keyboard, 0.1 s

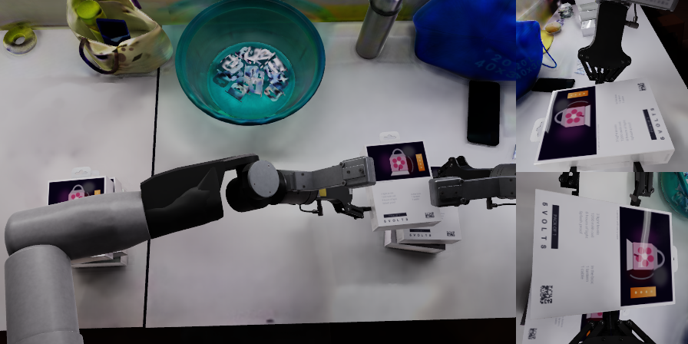R 340 835 264, -41 87 28, -8 -34 94, 0. L 200 842 250, 80 58 15, 8 14 -99, 70. Camera 1021, 0 95 32, 100 0 0

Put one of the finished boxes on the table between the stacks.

R> a5 f1 w2 q1 L> a5 f1 q1
